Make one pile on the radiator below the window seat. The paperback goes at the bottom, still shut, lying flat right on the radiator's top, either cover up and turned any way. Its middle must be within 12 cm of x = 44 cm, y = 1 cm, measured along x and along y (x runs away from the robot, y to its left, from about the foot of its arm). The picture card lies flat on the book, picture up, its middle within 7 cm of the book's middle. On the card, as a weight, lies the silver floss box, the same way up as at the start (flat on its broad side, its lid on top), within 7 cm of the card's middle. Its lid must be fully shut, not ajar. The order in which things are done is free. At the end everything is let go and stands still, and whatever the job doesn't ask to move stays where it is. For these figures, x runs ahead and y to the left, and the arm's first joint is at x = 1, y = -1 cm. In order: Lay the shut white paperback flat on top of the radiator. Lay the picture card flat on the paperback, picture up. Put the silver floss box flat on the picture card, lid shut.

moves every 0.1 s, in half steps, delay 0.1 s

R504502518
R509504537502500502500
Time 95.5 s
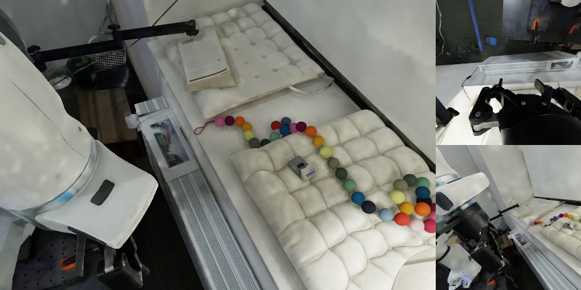C556 R471611283515599502467504594087e348511299

R517508564
R523512584506502505500
R523512584506502505500
R527512587506502505500
R531510587
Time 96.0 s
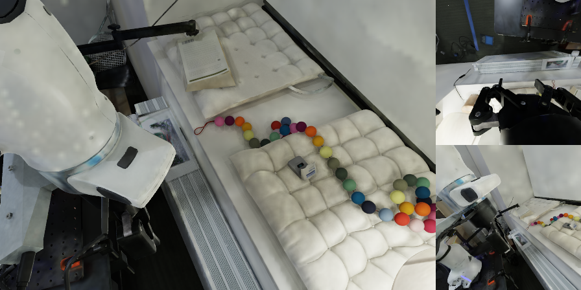C556 R473612296512599504465500594087e351509299

R536508591504504502500
R532506567
R532506567504504502494
R536508571504504502494
R539508586506504503495
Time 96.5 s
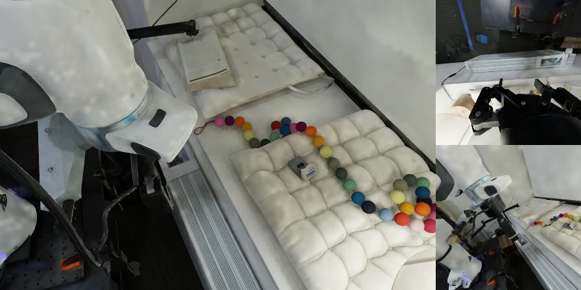C556 R477614310510599506466498594081e358507299

R532506569
R534508571
R536508575504504502500
R537508588506504503500
R532506571
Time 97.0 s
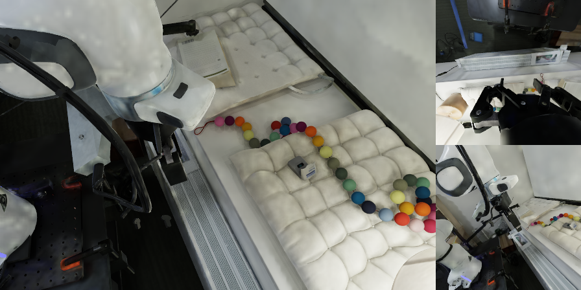C556 R480616324508599509466494594081e366505301

R534508573
R535508577504504502500
R538510590506504503500
R532508571
R534510573504502502495
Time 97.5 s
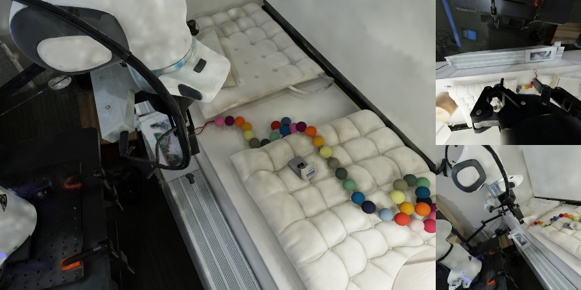C556 R484617338506599511466492594081e374504304

R535510579504502502495
R538510592504504502500
R534508573
R533510577504504502500
R535510581506504503500
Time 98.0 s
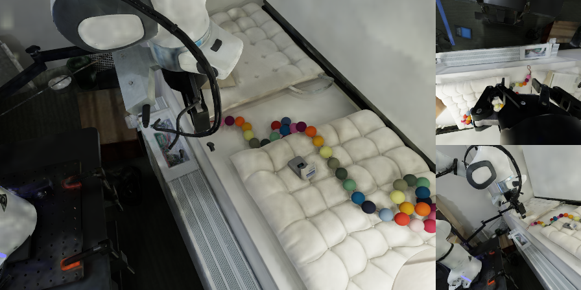C556 R488619351504599513466490593076e383504308

R538510592506504503500
R532508573504504502500
R533510577504504502500
R535512583506504503500
R538512594506504503500
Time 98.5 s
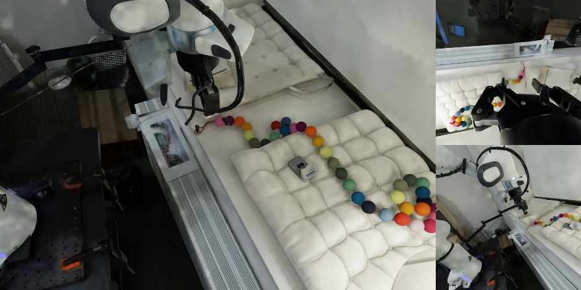C556 R491621365502599515467486593076e391504314

R532510575506504503500
R533512579504504502494
R535512583506504503494
R538512596506504505495
R531508577506502503500
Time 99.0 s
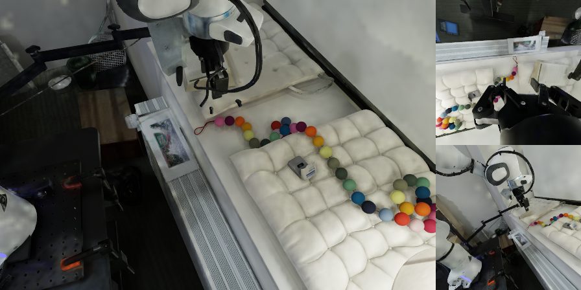C556 R495622379500598518467483593070e399506319

R531510579504502504500
R531512583506504505500
R532510595506504505500
R525510577504504504500
R527510579503504506500
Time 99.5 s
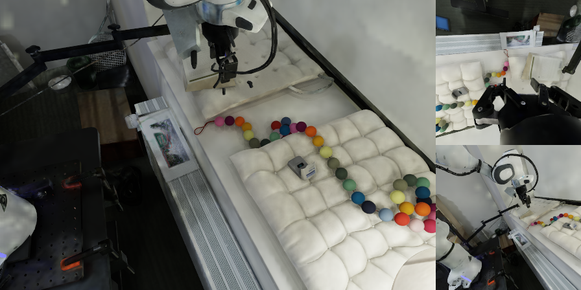C556 R500624393499598520467481592070e406510326

R529512583503504506500
R530512593505502508500
R522510574503502508500
R521514578503502508500
R523516580503502508500
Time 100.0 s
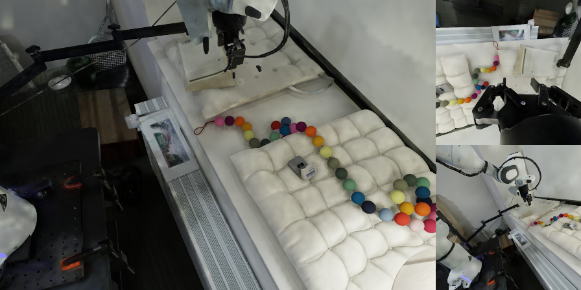C556 R504626406498597522467478592070e414515332

R526518593503502508500
R520514574503502508500
R521520576501504506495
R523526578501504506495
R525528584501504506500
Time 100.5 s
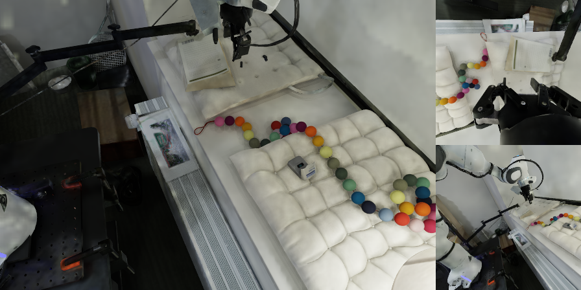C556 R507630420497597524468476592064e420521339

R520524570501502506500
R519524562499502506500
R518522552
R516520546
R514518541
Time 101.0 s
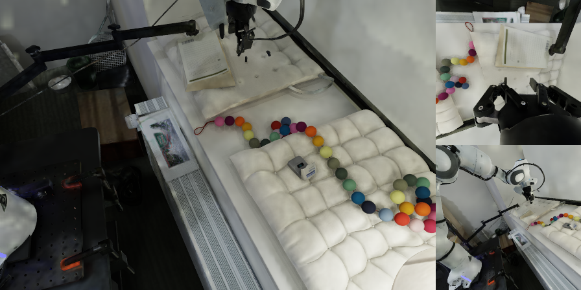C556 R510634431495597526469474591064e426527345

R513514535
R510512529
R508510523
R508508521
R506508519
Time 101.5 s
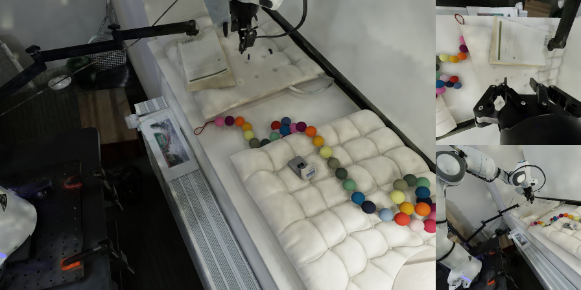C556 R512637436495596526469474591064e428532348

R506508519
R505508512
R503506508
R502502502
hold
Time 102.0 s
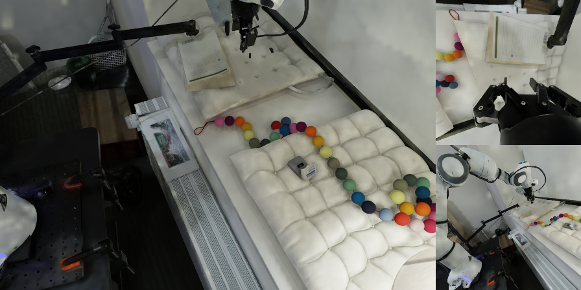C556 R513638438495596526469473591064e429534349

hold
hold
hold
hold
hold
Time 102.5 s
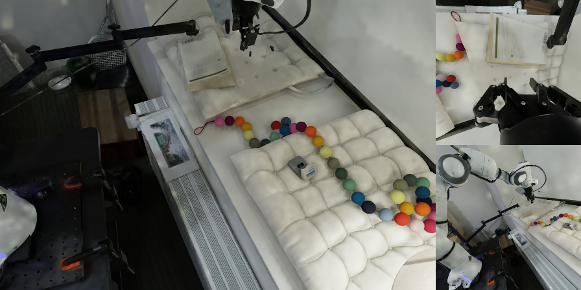C556 R513638438494597525470475592064e429534350

hold
hold
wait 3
R493526509498500500500
R486552517494502499500
R484580521492502499500
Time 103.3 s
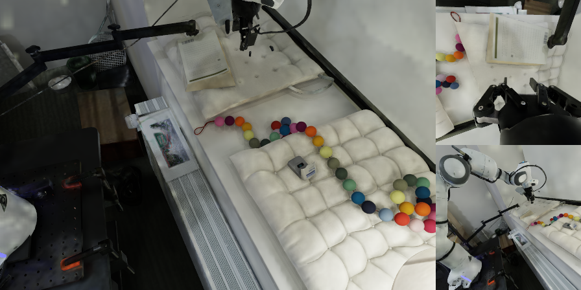C556 R512640439494597523470476592064e430536351

R490596523492502497500
R500582518496502496500
R499570510499502494500
R494560499501502492500
R477536492503500492500
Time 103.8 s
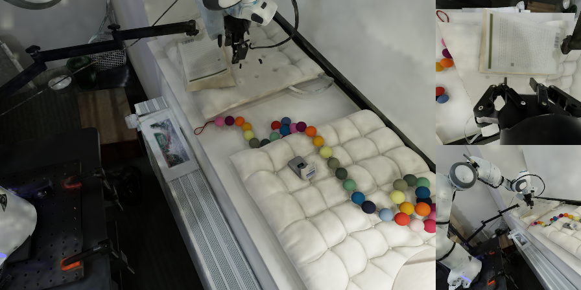C556 R507655441492598519470479593064e431541355

R459520482503500492500
R442506475503498494500
R431494468502496496500
R431484464502494496500
R429484462502494498500
